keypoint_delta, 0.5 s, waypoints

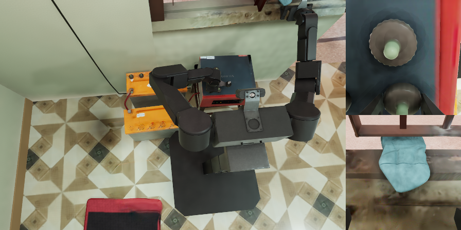R 622 900 868, -8 47 88, 100 -1 9, 99. L 229 1201 533, 0 100 0, -8 0 -100, 35. Camera 1837, 0 96 29, 100 0 0

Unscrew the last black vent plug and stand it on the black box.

R500500500495500500504500501 L501498500498499478502499524
